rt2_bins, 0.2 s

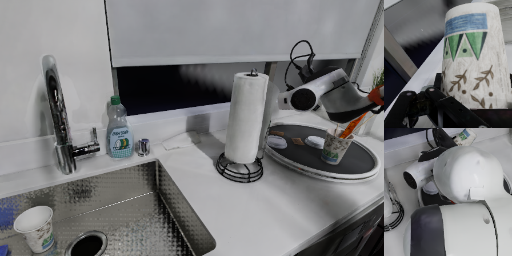R 799 -248 192, 63 -75 -22, -75 -50 -44, 78. Camera 134 561 449, 83 -35 -42, -37 -93 5

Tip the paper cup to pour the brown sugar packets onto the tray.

0 128 128 127 181 76 103 30
